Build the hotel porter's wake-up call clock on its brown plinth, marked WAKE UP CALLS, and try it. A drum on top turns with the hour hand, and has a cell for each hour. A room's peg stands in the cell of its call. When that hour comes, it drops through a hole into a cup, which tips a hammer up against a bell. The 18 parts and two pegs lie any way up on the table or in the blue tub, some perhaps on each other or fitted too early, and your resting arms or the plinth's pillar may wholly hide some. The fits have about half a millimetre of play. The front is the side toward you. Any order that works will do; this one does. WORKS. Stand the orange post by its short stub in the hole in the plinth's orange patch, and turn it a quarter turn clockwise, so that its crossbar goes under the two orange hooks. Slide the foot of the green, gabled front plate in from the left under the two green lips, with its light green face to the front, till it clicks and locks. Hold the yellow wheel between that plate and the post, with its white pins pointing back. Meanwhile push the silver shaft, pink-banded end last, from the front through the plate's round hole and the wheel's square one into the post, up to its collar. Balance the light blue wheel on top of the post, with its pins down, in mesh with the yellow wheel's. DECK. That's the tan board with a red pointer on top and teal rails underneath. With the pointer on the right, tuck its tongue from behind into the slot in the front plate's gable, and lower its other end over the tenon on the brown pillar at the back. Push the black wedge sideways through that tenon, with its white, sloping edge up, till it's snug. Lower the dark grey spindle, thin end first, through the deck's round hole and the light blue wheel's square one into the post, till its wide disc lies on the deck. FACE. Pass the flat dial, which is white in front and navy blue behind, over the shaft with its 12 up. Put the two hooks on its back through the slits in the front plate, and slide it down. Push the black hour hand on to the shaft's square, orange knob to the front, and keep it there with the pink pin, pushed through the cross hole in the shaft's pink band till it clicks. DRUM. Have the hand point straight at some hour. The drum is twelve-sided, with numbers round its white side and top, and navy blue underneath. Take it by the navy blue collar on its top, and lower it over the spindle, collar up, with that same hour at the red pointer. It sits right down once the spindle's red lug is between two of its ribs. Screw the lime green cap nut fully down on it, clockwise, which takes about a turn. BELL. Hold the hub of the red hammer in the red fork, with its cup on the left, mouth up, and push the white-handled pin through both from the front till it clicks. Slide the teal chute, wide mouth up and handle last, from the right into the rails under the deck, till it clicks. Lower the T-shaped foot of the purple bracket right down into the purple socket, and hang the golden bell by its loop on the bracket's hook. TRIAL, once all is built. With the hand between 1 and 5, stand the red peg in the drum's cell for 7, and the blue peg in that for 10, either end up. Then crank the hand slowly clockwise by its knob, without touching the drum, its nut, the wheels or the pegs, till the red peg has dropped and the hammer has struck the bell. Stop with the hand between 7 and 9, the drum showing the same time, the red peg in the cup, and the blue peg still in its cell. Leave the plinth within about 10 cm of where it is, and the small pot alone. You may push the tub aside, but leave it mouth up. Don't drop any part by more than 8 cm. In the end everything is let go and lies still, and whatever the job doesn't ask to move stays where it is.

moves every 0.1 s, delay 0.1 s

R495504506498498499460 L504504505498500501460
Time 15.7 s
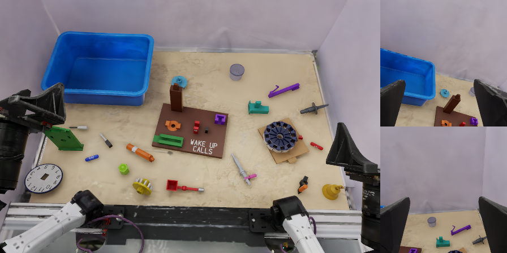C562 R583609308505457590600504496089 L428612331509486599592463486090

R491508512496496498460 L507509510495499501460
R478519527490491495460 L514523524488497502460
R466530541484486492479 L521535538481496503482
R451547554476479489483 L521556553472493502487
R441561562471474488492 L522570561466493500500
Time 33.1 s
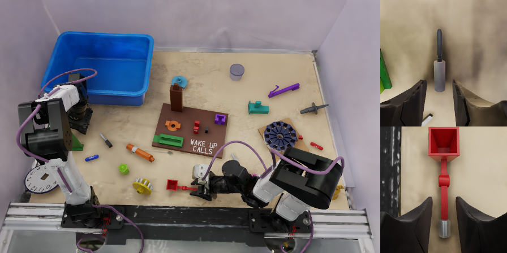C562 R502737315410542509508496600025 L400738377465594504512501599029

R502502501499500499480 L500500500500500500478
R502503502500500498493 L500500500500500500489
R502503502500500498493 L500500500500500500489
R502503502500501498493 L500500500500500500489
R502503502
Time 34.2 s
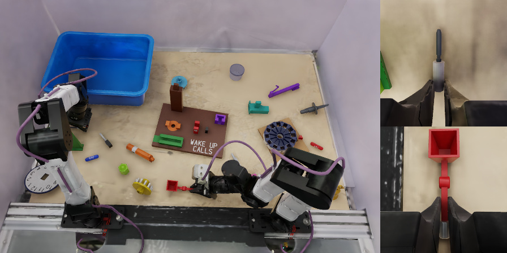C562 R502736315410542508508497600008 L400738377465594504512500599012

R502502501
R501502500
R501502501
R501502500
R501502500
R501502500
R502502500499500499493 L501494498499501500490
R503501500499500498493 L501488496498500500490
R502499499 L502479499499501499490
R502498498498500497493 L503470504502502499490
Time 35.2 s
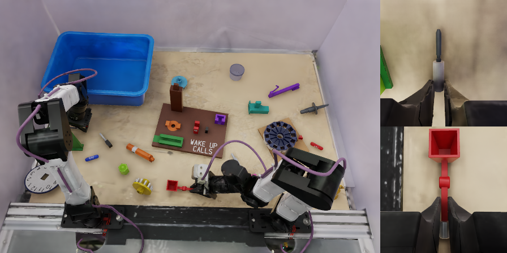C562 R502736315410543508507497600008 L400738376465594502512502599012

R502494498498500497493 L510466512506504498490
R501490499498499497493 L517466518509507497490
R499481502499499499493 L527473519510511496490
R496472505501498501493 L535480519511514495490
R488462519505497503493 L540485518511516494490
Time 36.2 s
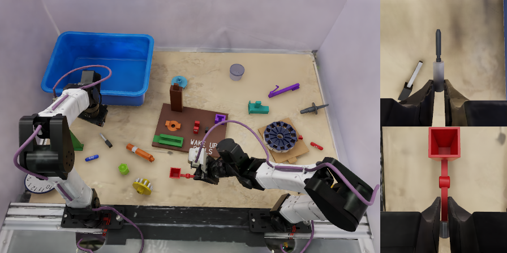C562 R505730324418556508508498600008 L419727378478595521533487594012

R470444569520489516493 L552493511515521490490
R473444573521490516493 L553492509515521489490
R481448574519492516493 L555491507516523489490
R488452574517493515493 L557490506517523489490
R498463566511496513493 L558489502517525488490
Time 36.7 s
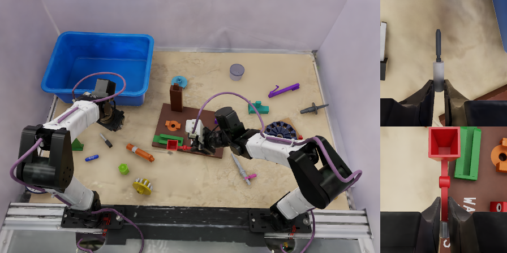C562 R503723350417555510505489599008 L439727375497593536553471580012

R505471559507499511493 L559488499517525487490
R508478545502501510493 L560485497517526486490
R508482535500503509493 L561484494518527486490
R505480529501502509493 L561485491518528486490
R501478527502502510493 L560485489518527486490
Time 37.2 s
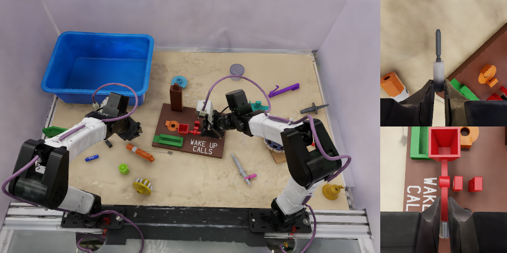C562 R512726365419557512513498599008 L457726368518588544567456560012

R496474528506501511493 L556485490517526486490
R492471528509500512493 L553484492516524486490
R487469527511499512493 L551483494516523486490
R486468527512499511493 L550483493516523486490
R486468527512499511493 L551484492516523486490
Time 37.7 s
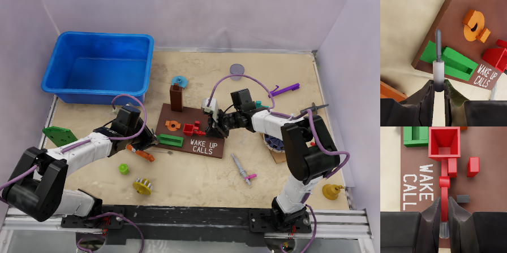C562 R517729365420559510517507598008 L473726357542579545574442534012

R486468527513499511493 L551483491516524485490
R486469527513499511493 L551484492516523485490
R486469527513499511493 L551487493515523485490
R486470525513499511493 L550491492514523486490
R487473525514499509493 L550493491513522487490
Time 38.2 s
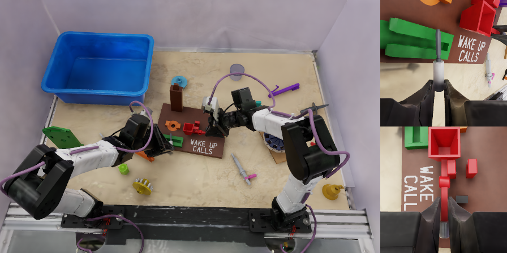C562 R517727366419558509517509598008 L489725349563567539570429507012

R487475525515499508493 L546495497512519488490
R487476525516499508493 L544496504511516489490
R487477525516499507493 L535498513509511491490
R488477524516498507493 L529495521508507492490
R488477524516498507493 L527487524508505492490
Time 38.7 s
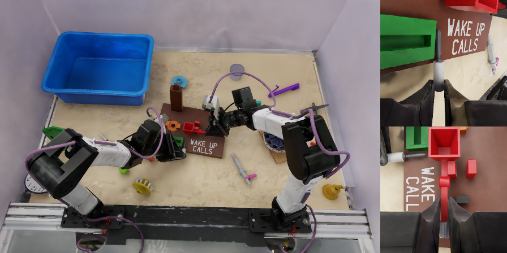C562 R517727366418557508518511598008 L498731345572563530567426495012

R488477524516498507493 L523487522507504494490
R488478524516498507493 L518487517507503494490
R488478524516498507493 L515487513506503495490
R488478524516498507493 L514487512506503495490
R488478524516498507493 L514487512506503495490
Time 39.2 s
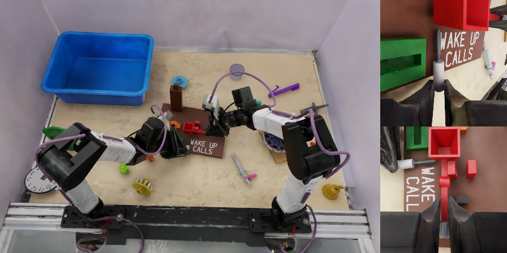C562 R517727366418557508518511598008 L502731348574561530565425493013

R488478524516498507493 L514487512506503495490
R488478524516498507493 L514487512506503495490
R488478524516498507493 L513487510506503495490
R488478524516498507493 L509489507505502496490
R488478524516498507493 L505493503503502497490
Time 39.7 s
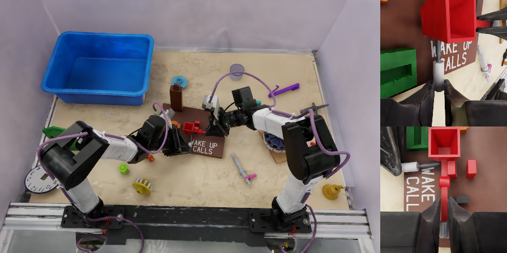C562 R517727366418557508518511598008 L504729350576558531563423489013

R488478524516498507493 L502497500
R488478524516498507493
R488478524516498507493
R488478524516498507493
R500500500500500500493 L500500500
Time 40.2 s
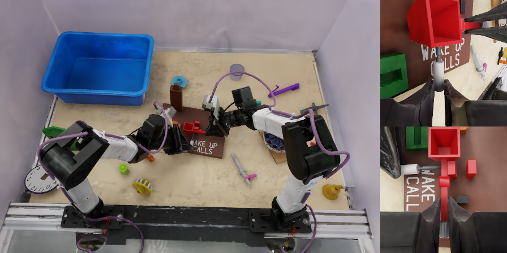C562 R517727366418557508518511598008 L505728351578555530561422486013

hold
hold
hold
hold
L499502499
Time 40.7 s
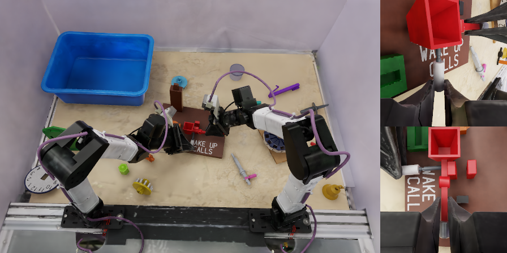C562 R517726366419557508518512598008 L506728351578555530561422486013

R498499498
R497496494
R496489494
R497483496
R495480501507499501493
R493479506511498501493
R491482512514498501493
R493490513514498500493
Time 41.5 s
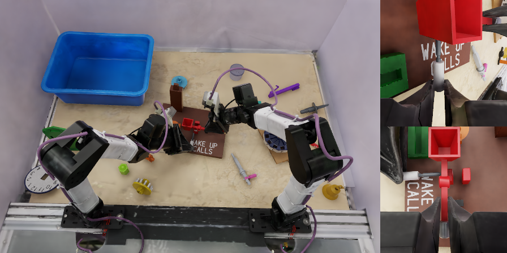C562 R515720368417554512518506598008 L505728351577556530561422487013

R499505507507499498493
R502514504502500496493
R504520500498500495493
R505525496496501494493
R507527492494501494493
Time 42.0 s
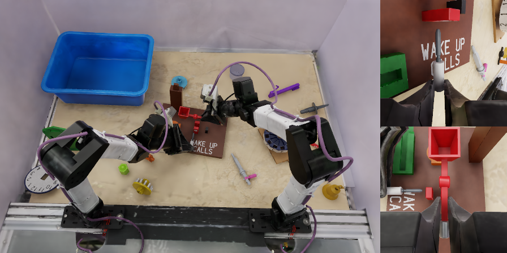C562 R512715375414548518516492598008 L505728351577556530561422487013

R508525489493501494493
R508524488493501494493
R508525487492501493493
R508525487492501493493
R509525487492501493493
R508524487492501493493
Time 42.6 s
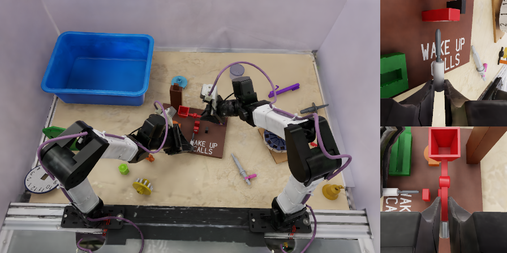C562 R512716376414548518516491598008 L505728351577556530561422487013

R508521488493501494493
R507517490494502495493
R505512493496501496493
R502505497
hold
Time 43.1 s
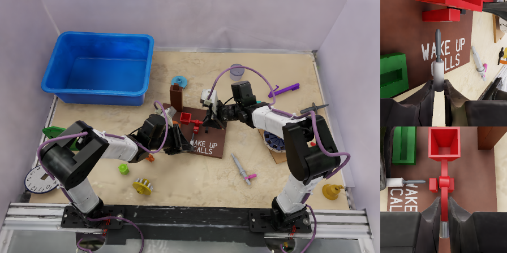C562 R514721373417553516517496599008 L505728351577556530561422487013

R499498501
R498497501
R498497502
R498497502
R498497502
R498497502
R498497502
R499497502
R499497502
R499497502
R497498501 L501499500500501499490
R495498500 L501498501
R494499499 L502497502499503499490
R495500499 L503496502498503498490
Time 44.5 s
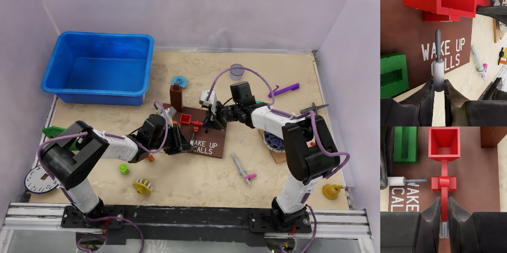C562 R514722372418555515516497599008 L505728351577556530561422487013

R497502500 L503496503497504498490
R500505501 L503496501497505498490
R501505501 L501499500497505498490
R501506500 L499500500497504499490
R502506499 L497501500498503499490
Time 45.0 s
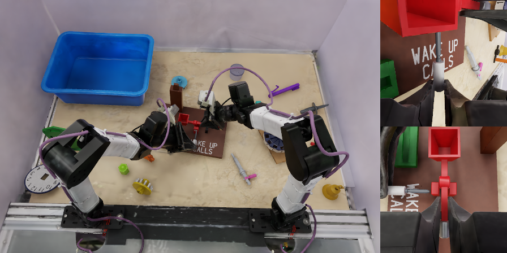C562 R512722372417553515515495599008 L508726351579554527559421486013

R502505499 L497500500
R502505498 L497499501
R502505498498502500493 L497499501
R502505498497502500493 L498500501
R502505498
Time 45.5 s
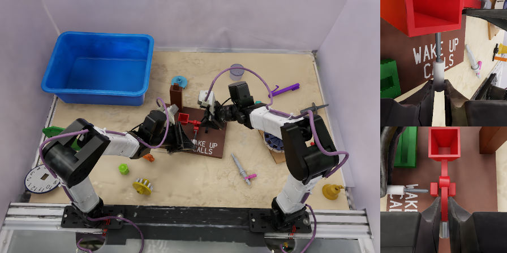C562 R512722373417553516515495599008 L507726352580554525558420487013

R502503498
R501502499
hold
hold
hold
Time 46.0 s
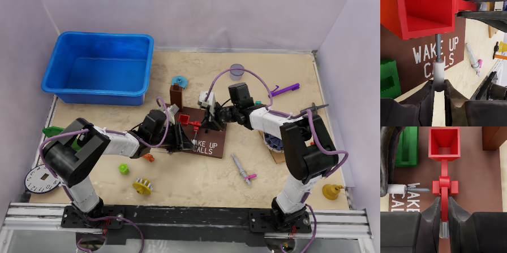C562 R512723372417554515517497599008 L507726351581554524558420486013

R502499502 L499500501501498500490
R504498503501501500493 L499499502502497500490
R505498503 L499499502502497500490
R504498502 L499499502502497500490
R503498502 L499499501502497500490
R503498502 L500499501
R503498502
R503498501
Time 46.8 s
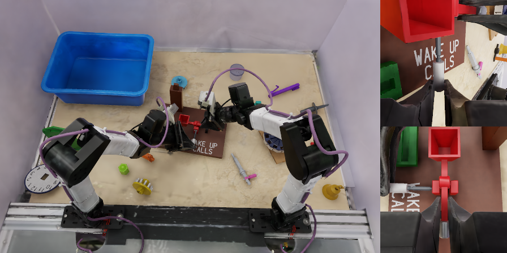C562 R512723372417554516517497599008 L507726352580554526559420485013

R502498501 L498500498
R501498500 L499501497
R501498500 L500500497
R501498500 L500499497
R501498500 L500499498
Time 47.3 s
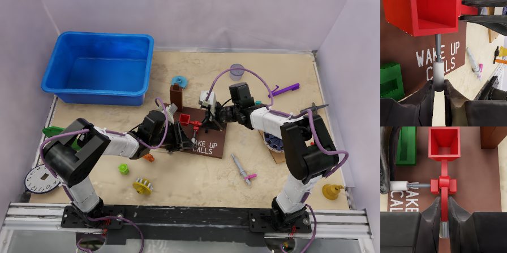C562 R513723372417554516517497598008 L507727353580553528559420486013

R501498500
R501498500
hold
hold
hold
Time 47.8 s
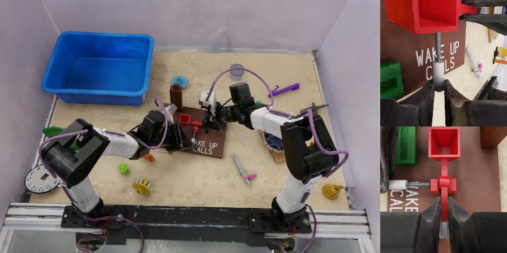C562 R513723372417554516517497599008 L506726353580553528559420486013

hold
hold
hold
hold
hold
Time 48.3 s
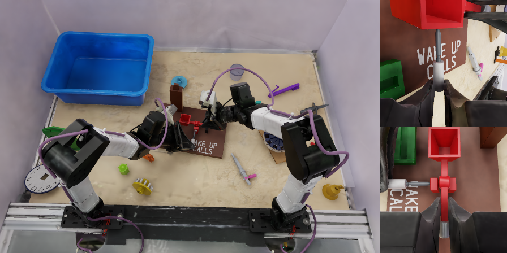C562 R513723372417554516517497598008 L506727352579554528559420487013

R499500499 L501498500
R500500499 L502498499
R500501499 L502498499
R500502499
R500503499
R500503499
R500503499
R500503499
R500502499
R500502499
hold
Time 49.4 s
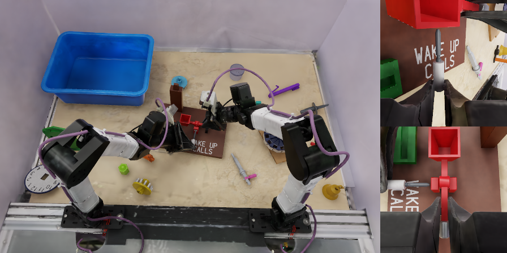C562 R513723372417554516517497598008 L507726352580554527559420486013

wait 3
R498501501 L499500502
R496502501501499500493 L498499503499500500490
R497506501 L498499503
R498511502 L499499503
R499514502 L500499502
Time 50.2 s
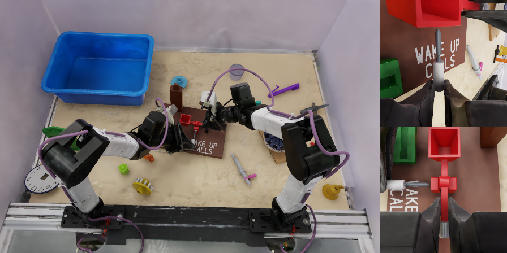C562 R513723372417553516517496598008 L507727352579554527559420486013

R499516501 L501498502
R499516501 L501498502
R500515501 L501498502
R501515501 L501498502
R501514501499501497493 L501498502
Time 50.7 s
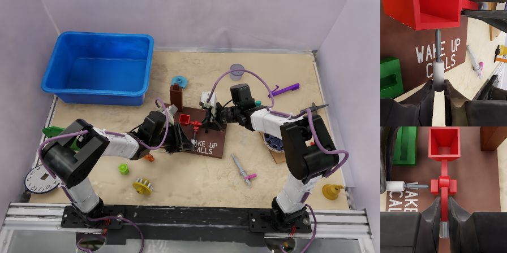C562 R513723372416552516516495599008 L506727352579555527559421487013

R501514502499501497493 L500499502
R501514502498501497493
R502514502498501497493
R502509502
R500499502
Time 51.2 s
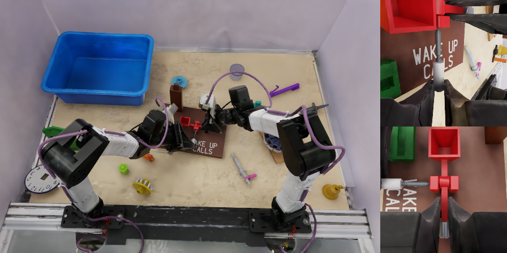C562 R513727372417554515516498599008 L507726352580554527558420486013

R500497502
R500498502
R500498501
R500498501
R500498501
R500497501
R500497501
R500497501
R500498501
R501498502501501501493
R503498503 L500502501
R502498503 L500502502
R502498503 L500503503
R501498502 L500502503
R501498502 L501500503
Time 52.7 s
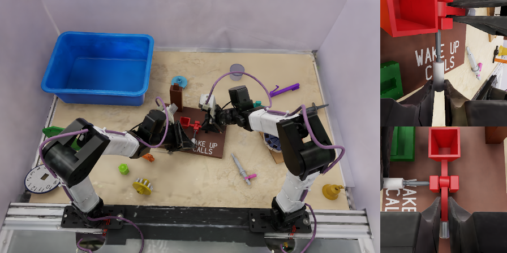C562 R513728372417554515516497599008 L507726353580554526559420487013

R501498502 L501500502
R501498502 L500500502
R501498502
R501498502
R501499502
R501498502
R501499502
R501499502
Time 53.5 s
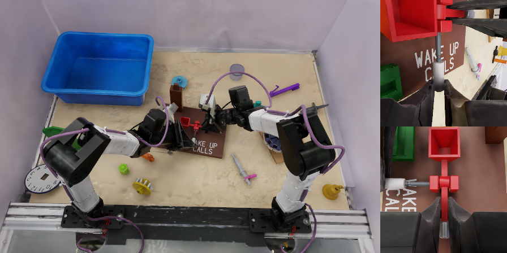C562 R513728372417554515516497599008 L507726353580554526558420487013

R501499502
R500499501
hold
hold
hold
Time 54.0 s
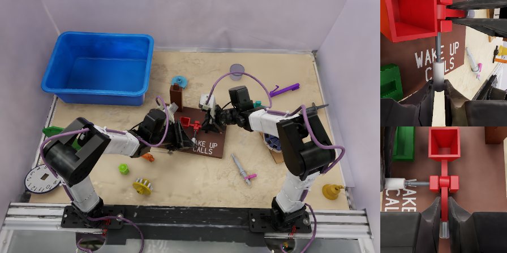C562 R513727372417553515516497599008 L507726353580554526558420486013

hold
R500498502 L500500502
R501498502 L500499504
R501498502 L501499508
R500498501 L501500510
R500498502 L502500511
R501498501 L502500513
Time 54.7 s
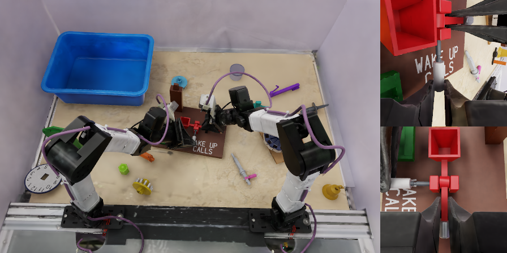C562 R513727372417553515516497599008 L507726355580554526558420486013

R501498501 L502500512
R500498501 L502499513
R500498501 L501498513502498501490
R500498501 L500498513503497501490
R500498501 L500498513504497501490
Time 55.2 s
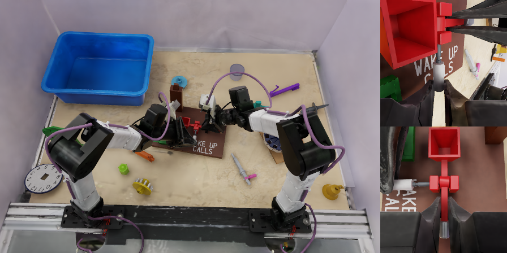C562 R513727372417553515516497599008 L508727356581554521557419487013

R500498501 L500498513504496501490
R500498501 L500498513504496501490
R500498501 L500498513504496501490
R500498501 L500498513504496501490
R500498501 L500498513504496500490
L500497513504496500490
R500498501 L499497511504496500490
R499498501 L499497509503497501490
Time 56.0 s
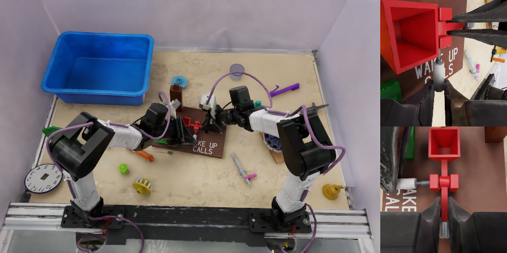C562 R513727372417554515517497599008 L508727357581554522557419487013

R499498501 L498497506502497500490
R499498501 L498497505502498500490
R499499501 L498498505
R499498502 L498497504
R499499501 L498498504
R499499501 L498498504
R499498502 L498498504
R499499501 L499498503
R499499501 L499498503
R499498501 L499498503
R499499501 L499498503
R499499501 L499498502
R499499501 L499498502
R499499501 L499498502
R499499501 L499499501
R499499501
R499499501
R499499501
R499499501
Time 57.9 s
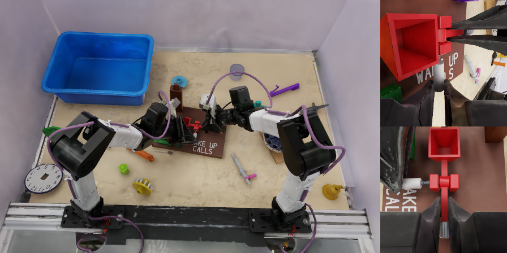C562 R513727372417554515517497599008 L508727358581554524558419486013

R499499501 L499499501499502501490
L499499502498504502490
R499499501 L499499504498504502490
L500499505497503501490
L501499505497503500490
L501500505497503499490
L501500505498502499490
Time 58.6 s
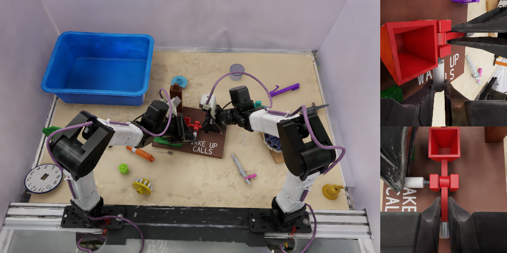C562 R513727372417554515517498599008 L508726359580556523559421486013

L501500505
L502500505
L501500505
L501500505
L502500505
L502500505
L502500505
L501500505
L502500505
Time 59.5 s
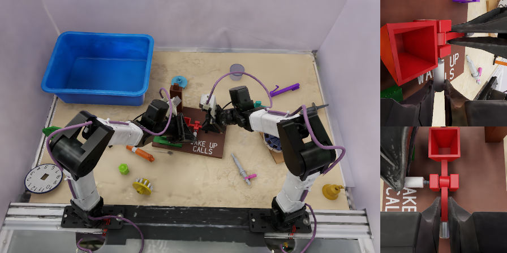C562 R513728372417554515517498599008 L508726359580556522559421486013

L502500505
L502500505
L502500505
R499498502501500501518 L502500505
R499497502501500501518 L502500505
R499498502501500501516 L502500505
R501503494 L502500504
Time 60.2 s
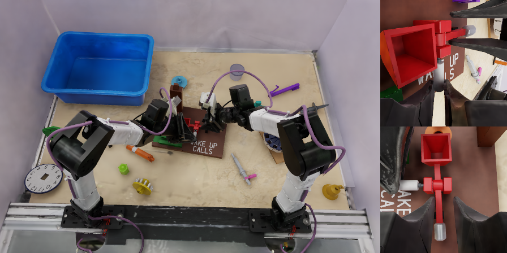C562 R513726374417553518518494598025 L508726359580556522559421486013

R502502493497499500500 L502500504
R503499493497499500500 L502500504
R505496493497499500500 L502500504
R507492494497499500500 L502500504
R510486494497499500500 L501501503
